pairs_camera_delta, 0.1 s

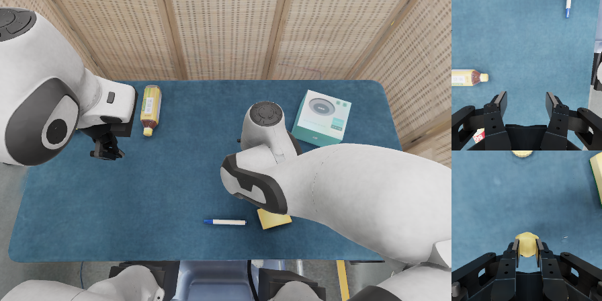R 84 38 815, 0 36 93, -12 93 -35, 20. L -247 -21 570, -1 36 93, -3 93 -36, 51. Camera 867, 1 -35 -93

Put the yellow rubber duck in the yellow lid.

R: position x=+33 y=+3 z=-1 rotation rx=+0.1 ry=-0.1 rz=+0.1 grip=-20 | L: position x=+0 y=+0 z=+0 rotation rx=-0.1 ry=+0.0 rz=+0.0
